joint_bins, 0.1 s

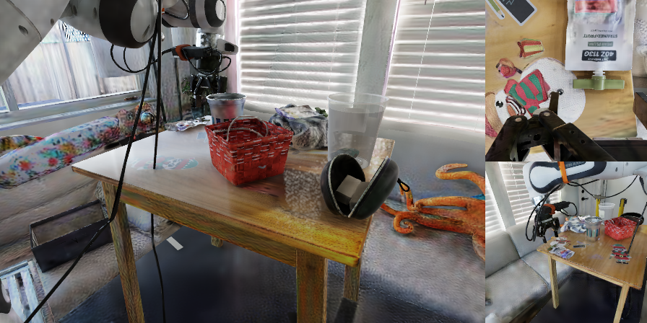R joints 11 49 28 -54 -17 90 27, 638 325 48, -19 -4 -98, -13 99 -1, 76. Camera 106 -439 248, 61 69 -39, 74 -67 -2

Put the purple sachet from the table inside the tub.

127 127 128 123 128 132 129 231
